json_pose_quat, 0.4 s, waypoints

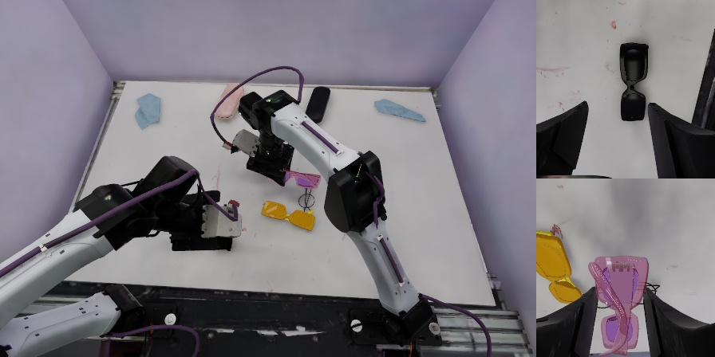R 368 -40 66, -2 3 -100, 96 -28 -3, 46. L 183 137 147, 20 -48 -85, -98 -2 -22, 63. Camera -46 -12 778, 49 1 -87, 3 -100 0
{"right": {"position": [0.368, -0.040, 0.066], "rotation": [0.017, -0.801, -0.598, 0.001], "gripper": 0.046}, "left": {"position": [0.183, 0.137, 0.147], "rotation": [0.097, 0.668, -0.694, 0.251], "gripper": 0.063}}

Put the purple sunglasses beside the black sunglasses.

{"right": {"position": [0.352, -0.043, 0.081], "rotation": [0.084, -0.870, -0.485, 0.015], "gripper": 0.000}, "left": {"rotation": [0.096, 0.669, -0.693, 0.251]}}
